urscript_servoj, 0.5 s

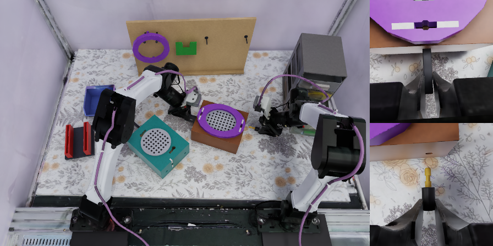R joints -8 101 55 -30 -42 -69, 334 -257 37, 26 64 -72, 92 -39 -1, 16. L joints -24 135 108 -57 49 82, 385 18 47, -25 -71 -66, -94 34 0, 10. Camera -173 12 972, 50 2 -87, 1 -100 -2
servoj([-0.1338, 1.7649, 0.9590, -0.5306, -0.7315, -1.2054]) # right
rq_move(209) # right
servoj([-0.4273, 2.3621, 1.8896, -1.0034, 0.8559, 1.4390]) # left
rq_move(226) # left

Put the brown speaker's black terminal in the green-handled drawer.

servoj([-0.1383, 1.7637, 0.9647, -0.5369, -0.7267, -1.2085]) # right
rq_move(219) # right
servoj([-0.4356, 2.3655, 1.8970, -1.0082, 0.8443, 1.4399]) # left
rq_move(255) # left
